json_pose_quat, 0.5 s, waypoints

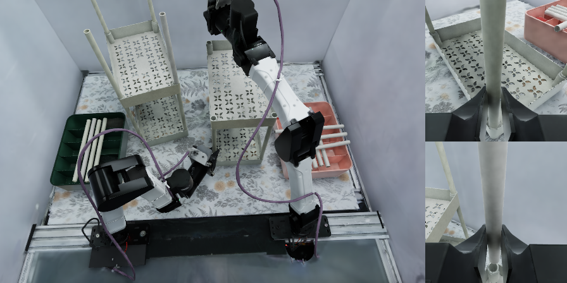R 568 -30 430, 89 46 5, 46 -89 0, 13. L 253 -30 118, 83 -56 6, -56 -83 0, 15. Camera -173 -25 929, 49 0 -87, -4 -100 -2
{"right": {"position": [0.568, -0.030, 0.430], "rotation": [0.170, -0.671, -0.163, -0.703], "gripper": 0.013}, "left": {"position": [0.253, -0.030, 0.118], "rotation": [0.215, 0.655, -0.201, 0.696], "gripper": 0.015}}

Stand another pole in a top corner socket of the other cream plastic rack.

{"right": {"position": [0.575, -0.024, 0.409], "rotation": [0.165, -0.683, -0.161, -0.693], "gripper": 0.000}, "left": {"gripper": 0.000}}
